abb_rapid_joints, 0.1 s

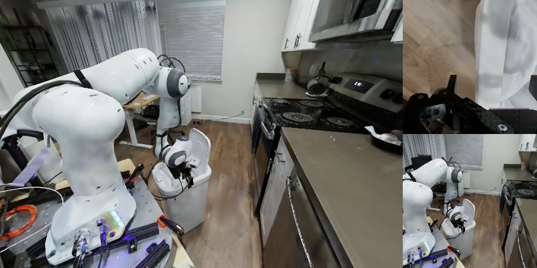R joints 29 72 3 -113 20 187 17, 404 221 -347, 1 1 -100, 13 99 1, 87. Camera 35 -416 401, 54 70 -46, 79 -61 0
MoveAbsJ [29.2,72.3,2.6,-113.3,20.2,187.2,17.3], vmax, fine, tool0;
g_MoveTo 86.8;

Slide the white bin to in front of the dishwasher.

MoveAbsJ [29.5,75.1,1.8,-109.3,19.9,184.9,17.3], vmax, fine, tool0;
g_MoveTo 87.2;
